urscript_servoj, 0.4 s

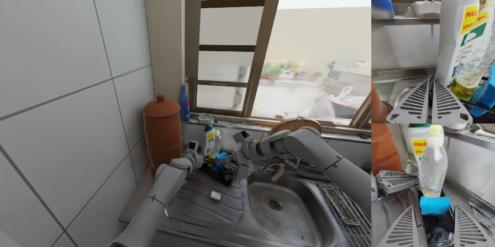R joints -26 -47 -23 -104 44 -62 14, 656 -184 147, 57 39 -72, 56 -83 0, 92. L joints 36 -5 23 -87 -3 40 4, 723 -54 115, 82 -30 -48, -35 -94 0, 7. Base. Camera 56 25 700, 87 -1 -50, 0 -100 0
servoj([-0.4465, -0.8273, -0.3998, -1.8228, 0.7690, -1.0737, 0.2357]) # right
rq_move(60) # right
servoj([0.6302, -0.0874, 0.4009, -1.5151, -0.0578, 0.7023, 0.0775]) # left
rq_move(241) # left
set_base([0.000, 0.000, 0.0000])

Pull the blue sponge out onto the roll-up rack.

servoj([-0.4091, -0.7851, -0.4568, -1.7460, 0.7288, -1.0283, 0.2411]) # right
servoj([0.6280, -0.0879, 0.4005, -1.5107, -0.0574, 0.7161, 0.0789]) # left
rq_move(242) # left
set_base([0.000, 0.000, 0.0002])
